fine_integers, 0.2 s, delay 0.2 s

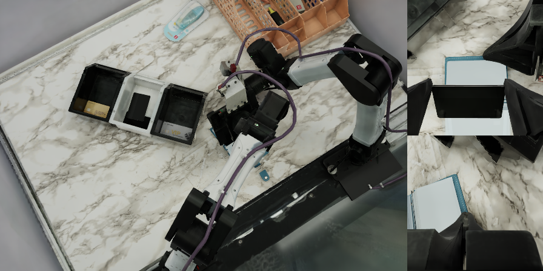R 303 -57 20, 5 93 -36, 84 -23 -50, 0. L 265 -27 93, 70 3 -71, 2 -100 -3, 85. Camera 49 195 1062, 22 -14 -97, -53 -85 0
30292,-5670,1982,-17773,-9256,-6952,0,26494,-2659,9294,-28761,-55,-11814,8462

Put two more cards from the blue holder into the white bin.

30139,-5937,1427,-18049,-9212,-6820,0,29991,1676,12991,-28824,-1023,-11316,7852
